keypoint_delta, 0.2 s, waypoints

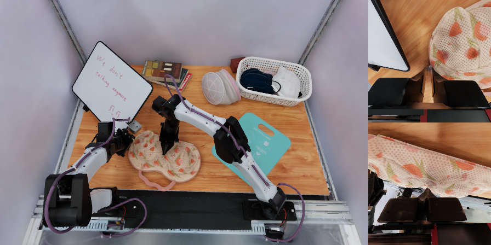R -93 898 397, -26 93 -27, 96 23 -14, 0. L -262 930 437, 29 78 56, 77 15 -62, 11. Camera 955, -1 86 51, 100 1 0

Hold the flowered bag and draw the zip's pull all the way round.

R502507500507502503508501503 L499500510503497500522500490
